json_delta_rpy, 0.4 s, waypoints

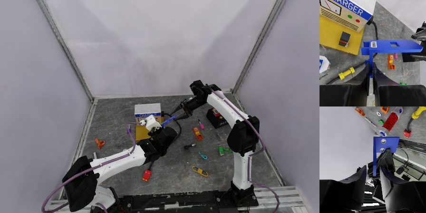R 362 -25 248, -9 80 -60, -65 -50 -57, 29. L 306 33 192, 90 -4 -43, 20 -83 52, 6. Camera -123 67 893, 65 -2 -76, -5 -100 -2

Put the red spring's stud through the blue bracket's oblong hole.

{"right": {"position": {"x": 1.0, "y": -0.5, "z": -8.0}, "rotation": {"roll": -0.3, "pitch": 0.5, "yaw": 0.1}}, "left": {"grip": 0.00}}
